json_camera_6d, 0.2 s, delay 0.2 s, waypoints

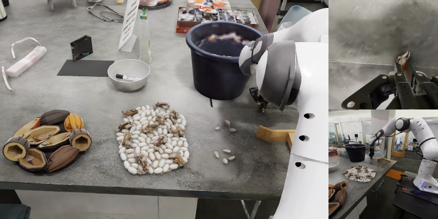R 368 -14 1100, -2 66 75, -100 1 -4, 12. Camera 717, 1 -76 -65
{"arm": {"position": [0.368, -0.014, 1.100], "rotation": [0.034, 0.753, -0.658, -0.999, 0.014, -0.036], "gripper": 0.012}}

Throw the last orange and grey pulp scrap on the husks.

{"arm": {"position": [0.339, -0.051, 1.011], "rotation": [0.046, 0.746, -0.664, -0.999, 0.019, -0.048], "gripper": 0.000}}
